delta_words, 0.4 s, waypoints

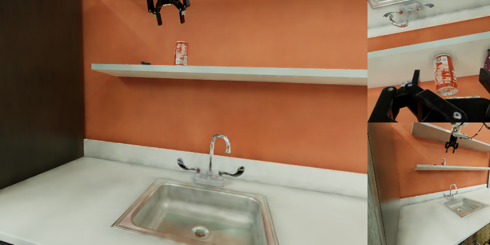R -56 -236 755, 20 87 45, -91 0 41, 83. Camera 519, 1 15 99, 100 -5 0

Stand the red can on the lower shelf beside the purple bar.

R right 1 down 1 away 2 tipaway 0
